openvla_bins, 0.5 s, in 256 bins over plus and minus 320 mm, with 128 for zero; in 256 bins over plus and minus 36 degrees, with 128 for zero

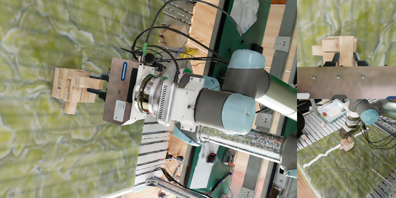R -135 -38 767, -87 -20 45, 17 -98 -9, 24. Camera 665, 79 20 -58

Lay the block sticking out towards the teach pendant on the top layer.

128 128 131 128 128 128 49
